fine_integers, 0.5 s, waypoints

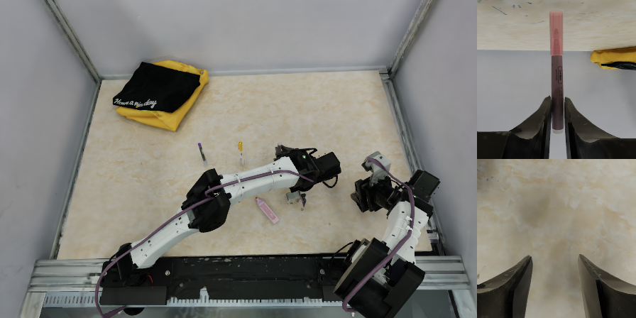R 213 -347 74, 70 37 -61, 47 -88 1, 46. L 341 -121 97, 68 20 -71, -28 96 0, 10. Camera -162 -26 962, 49 4 -87, 0 -100 -4
21312,-34731,7378,-25713,-6440,-12636,4621,34121,-12071,9665,-3311,23341,1373,1049

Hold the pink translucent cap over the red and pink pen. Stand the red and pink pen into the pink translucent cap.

21312,-34731,7379,-25713,-6440,-12636,4638,34130,-11982,8645,-3299,23353,1436,0
